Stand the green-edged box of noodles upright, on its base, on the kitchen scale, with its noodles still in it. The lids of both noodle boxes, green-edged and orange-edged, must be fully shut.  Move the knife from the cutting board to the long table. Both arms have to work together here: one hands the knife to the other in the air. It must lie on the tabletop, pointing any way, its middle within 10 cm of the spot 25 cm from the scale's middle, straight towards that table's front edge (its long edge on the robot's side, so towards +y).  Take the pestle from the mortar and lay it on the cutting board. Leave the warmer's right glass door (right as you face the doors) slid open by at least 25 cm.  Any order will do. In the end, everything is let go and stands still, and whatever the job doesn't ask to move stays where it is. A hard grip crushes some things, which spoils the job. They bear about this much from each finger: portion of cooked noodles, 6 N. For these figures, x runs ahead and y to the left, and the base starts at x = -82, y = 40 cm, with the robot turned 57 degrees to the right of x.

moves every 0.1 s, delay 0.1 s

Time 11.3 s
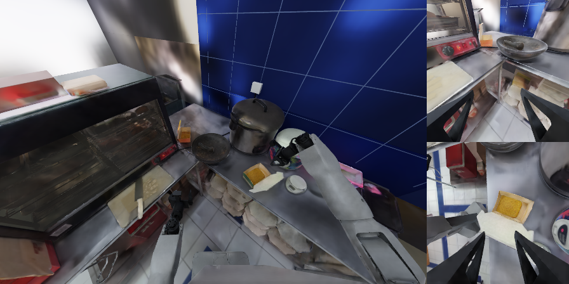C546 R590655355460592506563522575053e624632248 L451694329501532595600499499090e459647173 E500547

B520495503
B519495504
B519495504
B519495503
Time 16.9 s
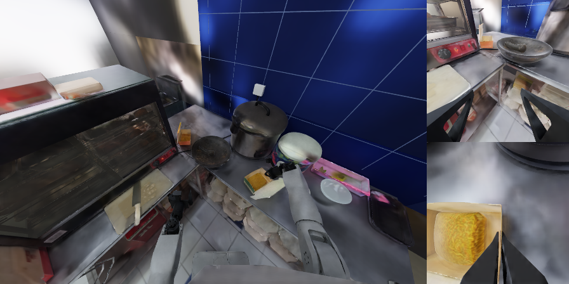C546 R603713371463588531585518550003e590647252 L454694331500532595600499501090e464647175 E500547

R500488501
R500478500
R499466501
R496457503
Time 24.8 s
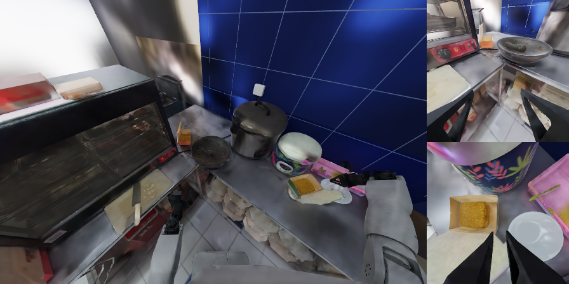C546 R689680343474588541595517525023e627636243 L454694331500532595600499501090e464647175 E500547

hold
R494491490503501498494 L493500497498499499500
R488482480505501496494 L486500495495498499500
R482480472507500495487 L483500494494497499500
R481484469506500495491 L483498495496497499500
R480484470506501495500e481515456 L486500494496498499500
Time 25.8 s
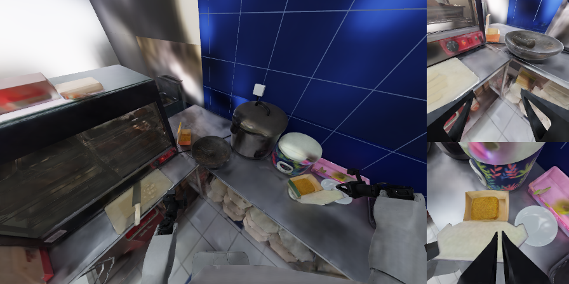C546 R680668327483583553597504524007e616645221 L445694328496542591600497506090e461646174 E500547

R487496477502500498500 L485499495496498499500
R487503476501499499492 L487500495496498499493
R489502470501500499492 L484500493495498499493
R489500464e486500463 L481500492494497499500
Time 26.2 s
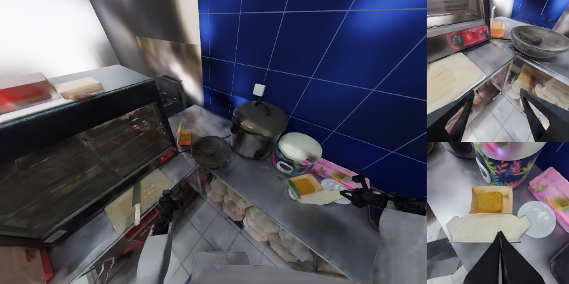C546 R676666317486581557597500524000e610648211 L440695326494548588599496510085e460646173 E500547

R492505473e492498471 L485499494496498500500
R490510475 L487499495496498499500
R488512475 L484500494494498499500
R484514471 L480500493494497499500
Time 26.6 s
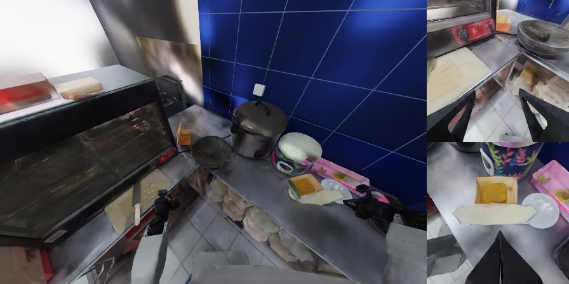C546 R673669306487581557597499523000e605648200 L434695324492554584599495513082e458646173 E500547

R480525479 L478498493494497499500
R478530492 L479498493494497498500
R476530501e480502493 L480498494494497499500
R481515517e491502504 L478499494494496499494
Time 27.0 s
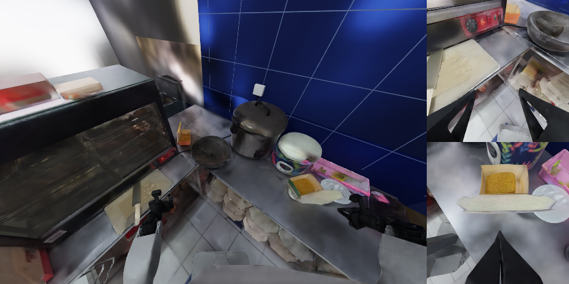C546 R665679300487581557597499523000e597650195 L426696320489562578598494518082e457646173 E500547

R487503527 L477499493493496499494
R494495528 L480498495494497499500
R497488533 L481496496495497499500
R495488534 L479497496494497499500
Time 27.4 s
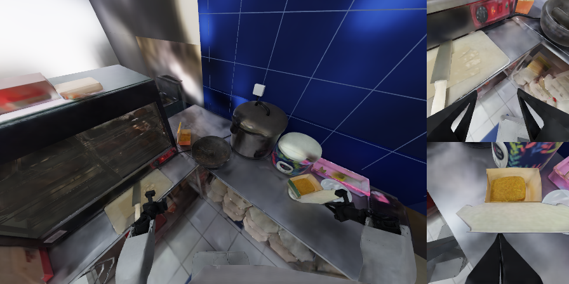C546 R659682309485581557597501524000e594651199 L418697317487569571597494523076e455646174 E500547

R496491531 L480497496495497499500
R493492532 L479497496495497499500
R495490534 L478498494493497499500e484499505
R495491531 L480498495494497499500e482498504
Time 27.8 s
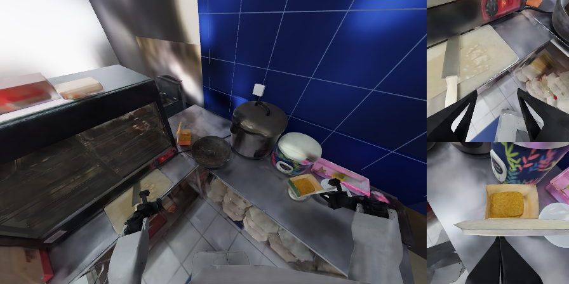C546 R656679321486581557597500524000e596651207 L410697314486575564596494528076e452646176 E500547

R496494533 L477498496494497500494
R496499534e495500532 L475499494493496499494
R496503530e492501531 L480499495494497499500
R494506531 L480498496495497499500e482497505
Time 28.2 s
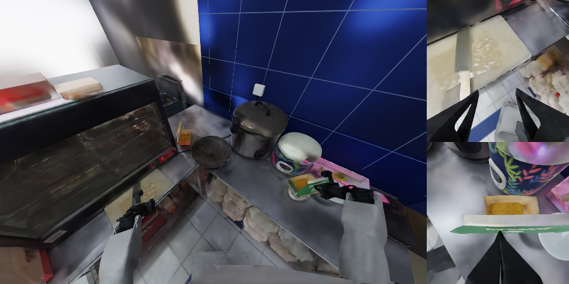C546 R655679333487582556597499523000e597652217 L402698311485581556595495532070e446646178 E500547

R491515531 L476499494493497499500e463491501
R494514523 L478498494494498500500
R496516518 L475497494493498500496
R498518516 L478501491492497499496e443476496
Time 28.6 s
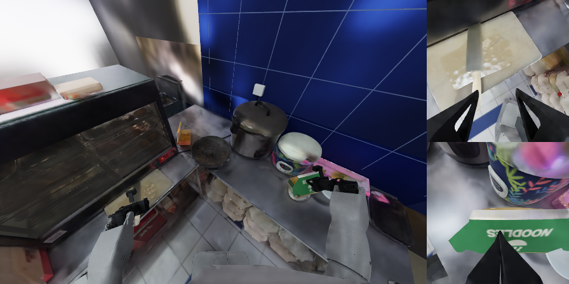C546 R652684343486581556597500524000e594652226 L394697310483585550593496537070e435644180 E500547

R498517512 L481503490492498498500e447476497
R496513510 L473499491493498501500e453478499
R497512508e492499511 L477497493495498501500
R499511507e493499511 L484498495496499501500
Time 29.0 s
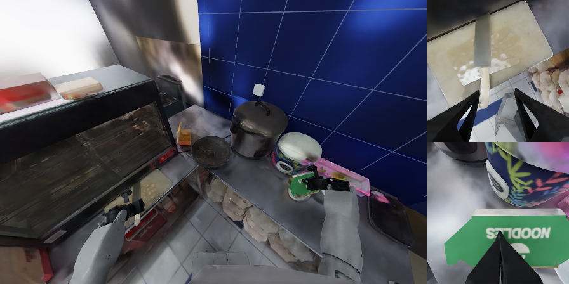C546 R651691347487582556597500524000e593652230 L387698307484589542591497541067e420638179 E500547

R498509507 L493501495497499499500e479487500
R499506504 L493501495496499500500e476485500
R500505502 L487498496497499501500
R500505501 L488498497497499501500
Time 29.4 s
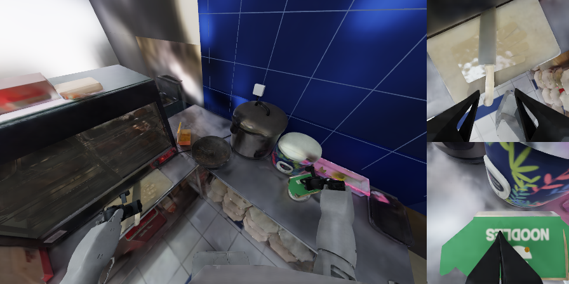C546 R651695348487582556597500523000e591652233 L385699305485592537591498542067e413634179 E500547

R500505501 L492500497e480486502
R500505501 L493500497498499499500e475482502
R500502501 L491497498
L490497498
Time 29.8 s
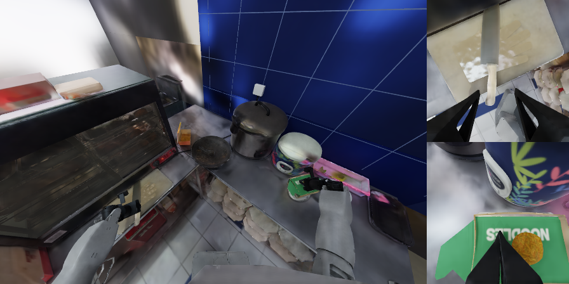C546 R651697348487582556597500524000e590652233 L383699304486593535590498543067e407630180 E500547

Le493494500
Le494494500
hold
L498498500
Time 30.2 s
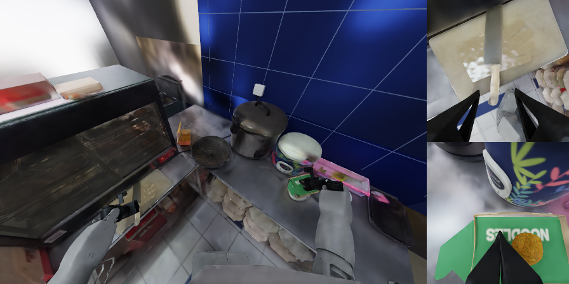C546 R651697349487581556597500524000e590652233 L382699304485593534590499543067e404628180 E500547

L499498501
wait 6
R500485499 L498511503499501500490
R500471499 L496523506499501500490
R496461494 L495527507499502501488e478487515
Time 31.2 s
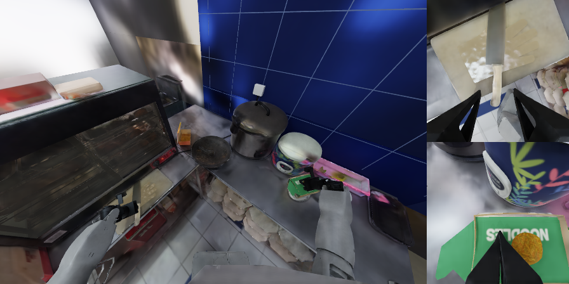C546 R650695349486581556597500523000e590652233 L380702303484593533590500543059e403627181 E500547

R493460489 L495520510501501500494e474484516
R490464484 L491517509500502501500
R489468480 L489514509
R486467480 L494512510e489494515
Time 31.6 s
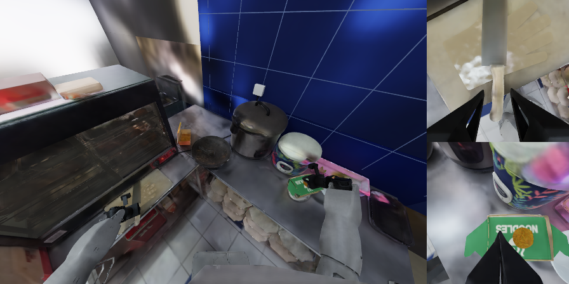C546 R647681345486581557597500523000e590652228 L378712305484593532591501542050e396624186 E500547

R485467480e488502485 L501514508e488492515
R491479487e486501495 L498506505
R489480489 L492501508
R486475486 L497504508
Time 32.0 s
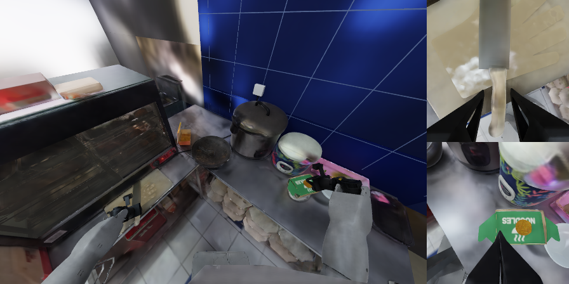C546 R643672338487581557597499523000e587653223 L378718307485594532591500542050e393623190 E500547

R490477490 L499503506501500500460e494495508
R498492494e494500498 L501501502500500500460e494494504
R501498498e494499503 L499498501500501500463
R500496499 L501498501500501500474
